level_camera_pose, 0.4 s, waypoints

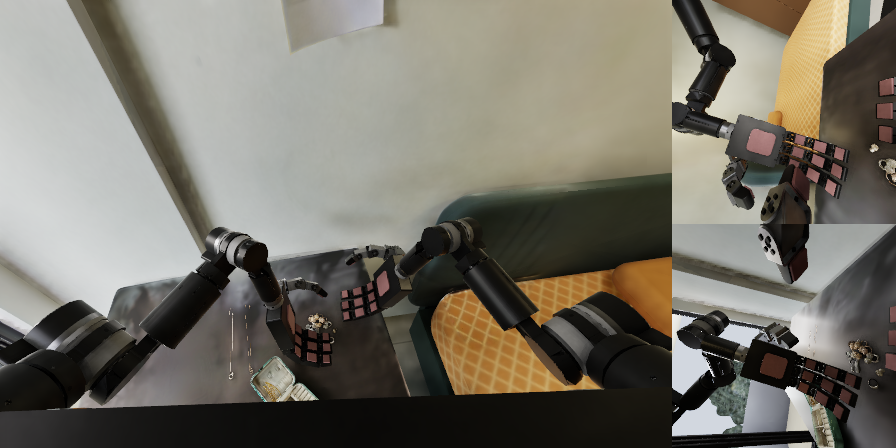R 35 732 485, -58 31 75, -43 66 -61, 117, tips -37 84 168, 71 208 224, 68 235 199, 63 257 169. L -22 758 390, 36 57 74, -49 -56 67, 117, tips -33 -91 165, 58 -219 212, 51 -241 183, 49 -259 151. Base. Camera 924, 0 73 69, 100 -1 0
R509683371442531575457566439117t500500500i500500500m500500500r500500500 L494690347536557574451444567117t500500500i500500500m500500500r500500500 B500500500

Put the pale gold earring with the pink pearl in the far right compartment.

R508683371442531575457566439117t499500499i501500500m501499499 L495690348536557574451444567117t499500499i501500500m501501499 B499500500
